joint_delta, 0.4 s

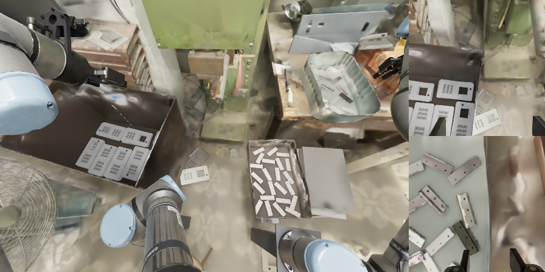R joints -112 -149 -29 -92 104 -29, 772 -676 144, 8 24 -97, 13 -97 -22, 46. L joints -45 -52 -111 -85 70 41, 373 352 430, 49 0 -87, 0 -100 0, 88. Camera 64 -9 760, 44 15 -88, 15 -98 -9

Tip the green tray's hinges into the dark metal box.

R497493499510505495501
